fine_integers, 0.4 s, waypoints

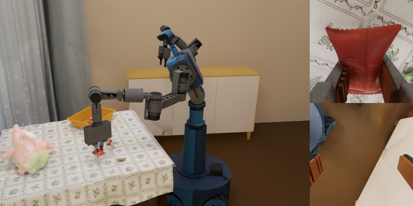R 306 -486 246, 11 1 -99, 60 -80 6, 68. L 485 748 67, 1 1 -100, -63 -78 -1, 21. Base. Head 35 42. Camera 16 2032 818, 13 -93 -34, -99 -14 0
30576,-48645,24592,29509,9922,1703,6800,48474,74804,6678,-29568,10407,-59,2079,0,0,0,6158,7416

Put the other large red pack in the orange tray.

30530,-48662,24581,29519,9913,1699,6800,51422,73115,10939,-28822,11547,-327,1863,1,0,-30,6131,7424
